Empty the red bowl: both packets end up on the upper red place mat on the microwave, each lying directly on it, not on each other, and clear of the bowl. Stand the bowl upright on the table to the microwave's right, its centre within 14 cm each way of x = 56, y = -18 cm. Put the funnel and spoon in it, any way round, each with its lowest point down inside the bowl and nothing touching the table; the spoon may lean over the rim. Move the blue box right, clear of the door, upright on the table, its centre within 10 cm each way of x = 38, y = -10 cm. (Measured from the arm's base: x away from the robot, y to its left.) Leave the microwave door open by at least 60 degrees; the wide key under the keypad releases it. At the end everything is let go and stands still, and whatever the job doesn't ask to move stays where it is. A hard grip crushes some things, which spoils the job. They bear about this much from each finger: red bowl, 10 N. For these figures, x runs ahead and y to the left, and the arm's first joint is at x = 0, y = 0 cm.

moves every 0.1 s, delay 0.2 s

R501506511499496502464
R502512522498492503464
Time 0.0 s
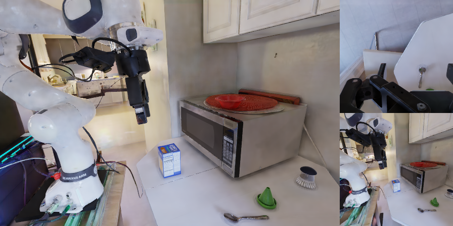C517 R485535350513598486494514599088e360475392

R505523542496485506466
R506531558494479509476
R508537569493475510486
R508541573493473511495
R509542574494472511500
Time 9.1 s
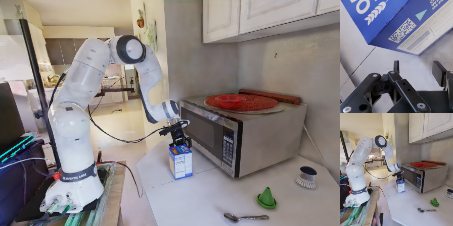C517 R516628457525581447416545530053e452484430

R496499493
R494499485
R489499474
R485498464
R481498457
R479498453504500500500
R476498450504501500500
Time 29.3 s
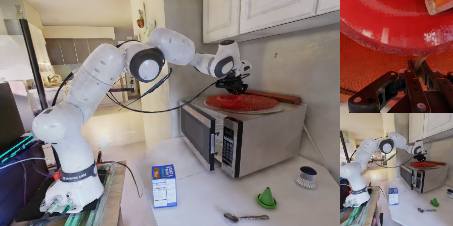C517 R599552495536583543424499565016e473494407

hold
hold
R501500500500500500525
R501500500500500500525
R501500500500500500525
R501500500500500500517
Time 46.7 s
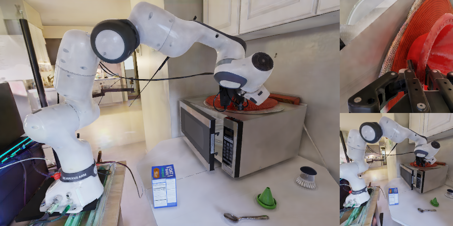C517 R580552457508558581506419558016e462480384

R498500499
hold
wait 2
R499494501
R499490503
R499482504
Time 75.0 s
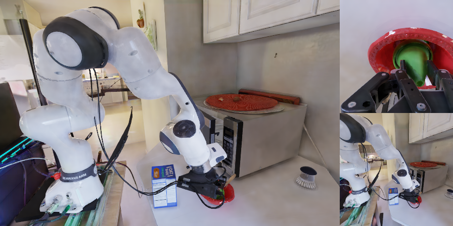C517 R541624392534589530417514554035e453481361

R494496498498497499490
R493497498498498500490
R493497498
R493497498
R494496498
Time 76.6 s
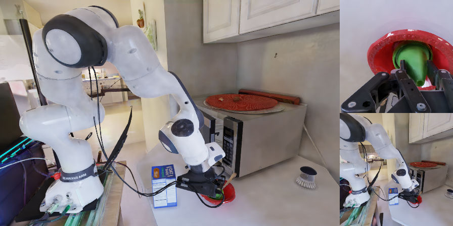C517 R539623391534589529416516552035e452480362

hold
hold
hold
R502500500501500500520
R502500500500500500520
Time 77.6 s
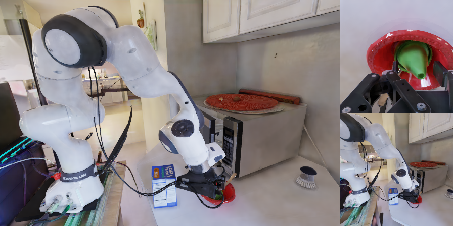C517 R539623391534589529416515553055e451479362

R484448493497495501500
R489435506492489504500
R495427519487484506500
R502423530483480507500
R509420535481479507500
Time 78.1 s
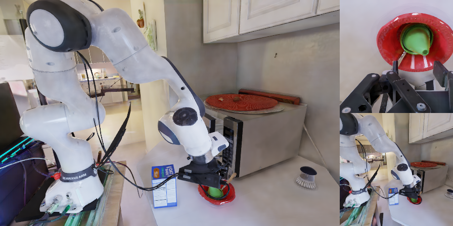C517 R540609391532588534413514547055e442471369

R513420534481479506500
R516422532482479506500
R519425531484479506500
R522427531485479507500
R519434540486478507500
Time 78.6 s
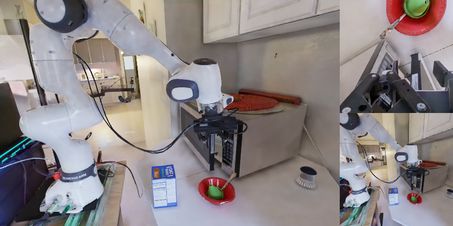C517 R545580406517596522402513517055e430462392

R517441550487477507500
R507462564489478507500
R500480574491479507500
R496496565494484505500
R496504552496488504500
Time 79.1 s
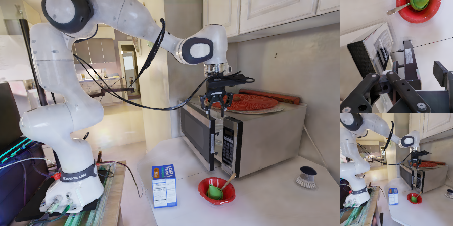C517 R547556424505600504401505487055e430462395

R501506530499493503500
R505504515500496502500
R507503506
R507502504
R506502504
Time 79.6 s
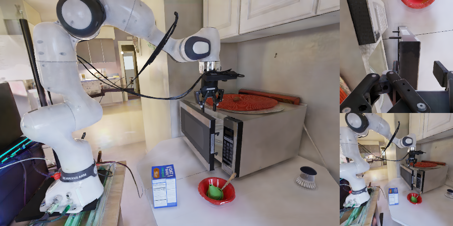C517 R544556439500600499403500475055e435464394

R506501504
R504501505
R503501505
R501501504
R500500502
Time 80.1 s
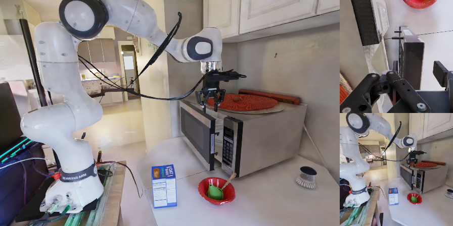C517 R546556439500600500403500474055e437465393

hold
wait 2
R499511499
R499522499
R497535499
R497545499500501499500
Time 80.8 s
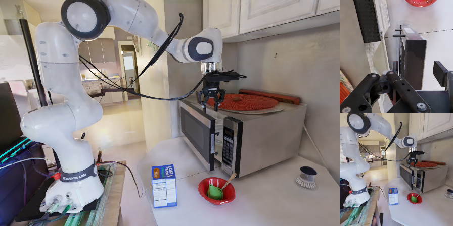C517 R546557440500600500404499474055e438465392

R488539499501504499500
R480529498501506498500
R470517497500509497500
R462508496500511497500
R451502494499514496500
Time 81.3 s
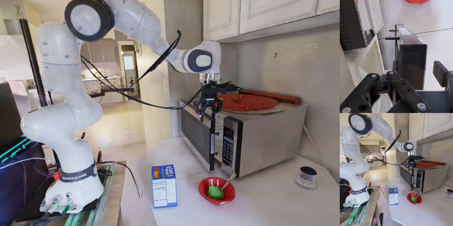C517 R542569441497600500403497476055e439466392

R443499492498517496500
R435499492497519495500
R429499492496521494500
R427499495495523493500
R426499497495524493500
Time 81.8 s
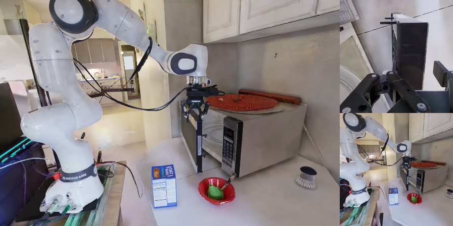C517 R524570445493600504401494492056e423462402

R427498501495525493500
R428497504496526494500
R431497510497526494500
R434497514498526494500
R437497519499526494500
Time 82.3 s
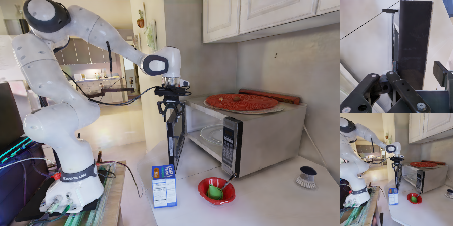C517 R496571452494600500402494519056e393464415

R441498523500527494500
R446499528500527494500
R450500532500527495500
R458501532500525495500
R466501531500523496500
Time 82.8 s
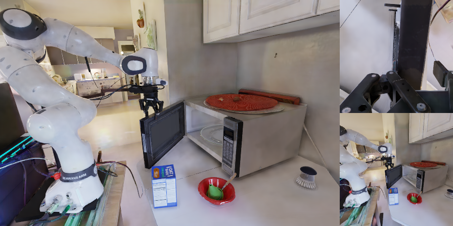C517 R471570465496600499411497546056e369473415

R476501528501520496500
R483499526502518497500
R488498523502516497500
R491498521502514498500
R499498513502510498500
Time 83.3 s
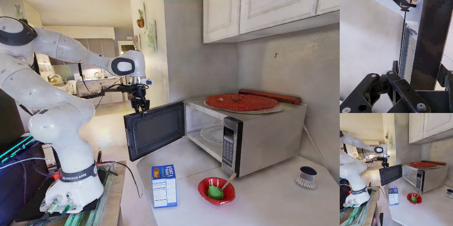C517 R456570478498600498424500566056e359479414

R503499507502507498500
R507500502502505498500
R508500499502504498500
R509500499502504498500
R509500499502504498500
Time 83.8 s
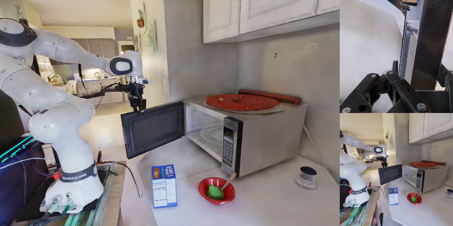C517 R452570482498600498429500571056e358480414

R508500498502503498500
R507501497
R504501497
R502502497
R501502497
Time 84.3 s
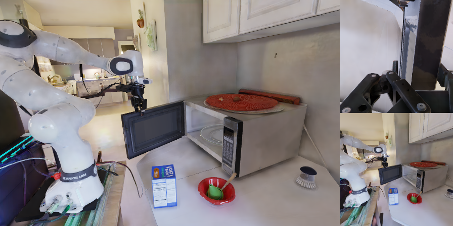C517 R454570483499600500432499573056e357482416

R500501498
hold
hold
hold
hold
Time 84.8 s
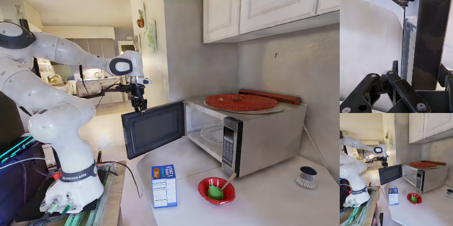C517 R454570482500600499432501574056e356483416

R502488499501498500500
R504475496
R504452496
R501432497
R499432498
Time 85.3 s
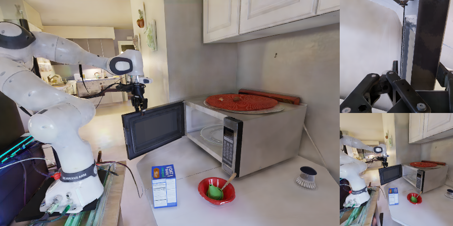C517 R455568481500600501431499573056e356483415

R498440499
R499462498497500500500
R499480497496501500500
R500490496496501501500
R500494495496502501500
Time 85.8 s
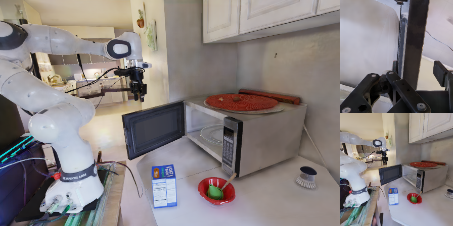C517 R455548482500600503430498571056e355482413

R500494495496502501500
R501494496497502501500
R501494498498502501500
R501496500
R500498500
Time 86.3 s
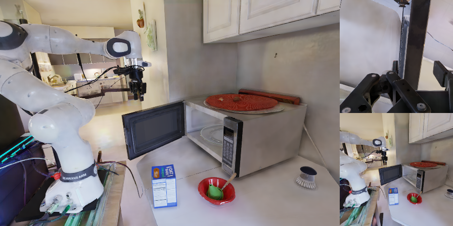C517 R455547481501600501430500571056e356482413

hold
hold
hold
hold
hold
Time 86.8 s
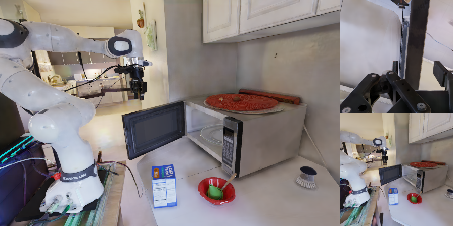C517 R456546481499600500431499572056e357480413

hold
hold
hold
hold
hold
hold
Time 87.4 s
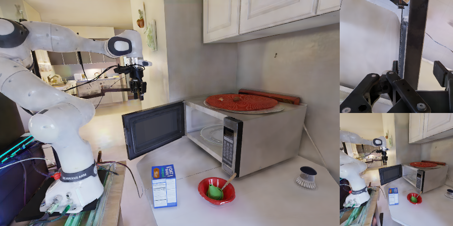C517 R455547481499600500430499572056e357480412

hold
hold
hold
hold
hold
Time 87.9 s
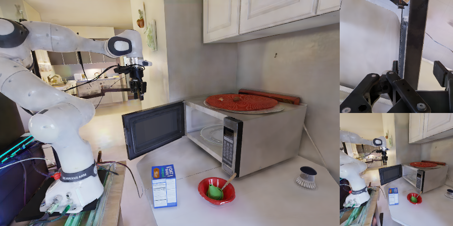C517 R455546481499600500430499572056e357480412

hold
hold
hold
hold
hold
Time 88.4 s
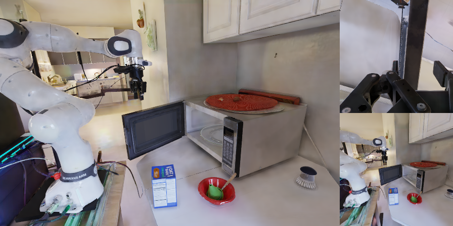C517 R455546481499600500430499572056e357480412

done
